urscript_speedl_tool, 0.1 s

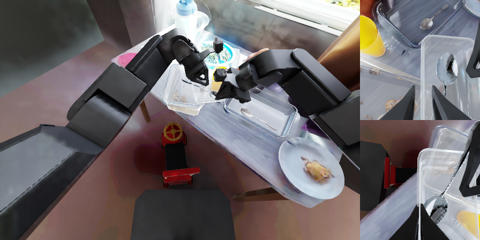R 134 392 318, -54 84 10, -9 -17 98, 1. L 95 389 390, 58 81 -9, 9 -18 -98, 22. Base. Camera 572, 0 86 50, 100 -1 0

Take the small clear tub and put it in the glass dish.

speedl(in_tool([-0.004, -0.003, 0.002, 0.00, 0.00, 0.00]), a=5) # right
rq_move(255) # right
speedl(in_tool([-0.070, -0.040, -0.185, 0.23, -0.24, -0.03]), a=5) # left
rq_move(198) # left
set_base([0.000, 0.000, 0.00])
